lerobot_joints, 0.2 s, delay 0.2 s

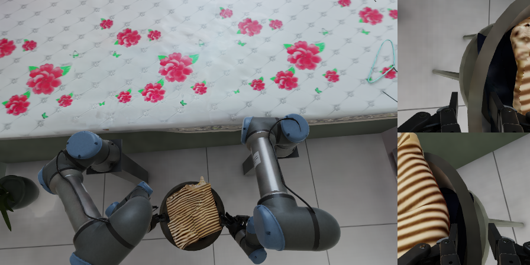R joints 84 -149 -116 -42 65 198, -311 -141 -263, 58 36 -73, -11 -85 -51, 37. L joints -228 -153 -136 20 112 -142, -288 205 -260, 24 -29 -93, 1 -95 31, 38. Camera -288 -22 1106, 32 -1 -95, -8 -100 -1
{"right_j1.pos": 83.8, "right_j2.pos": -148.8, "right_j3.pos": -115.6, "right_j4.pos": -42.1, "right_j5.pos": 65.0, "right_j6.pos": 198.2, "right_grip.pos": 42, "left_j1.pos": -228.2, "left_j2.pos": -153.0, "left_j3.pos": -135.9, "left_j4.pos": 19.9, "left_j5.pos": 112.2, "left_j6.pos": -141.6, "left_grip.pos": 43}

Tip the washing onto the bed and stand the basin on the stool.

{"right_j1.pos": 83.2, "right_j2.pos": -149.9, "right_j3.pos": -115.8, "right_j4.pos": -40.6, "right_j5.pos": 64.6, "right_j6.pos": 197.7, "right_grip.pos": 43, "left_j1.pos": -227.4, "left_j2.pos": -154.9, "left_j3.pos": -135.0, "left_j4.pos": 21.3, "left_j5.pos": 112.2, "left_j6.pos": -140.8, "left_grip.pos": 43}
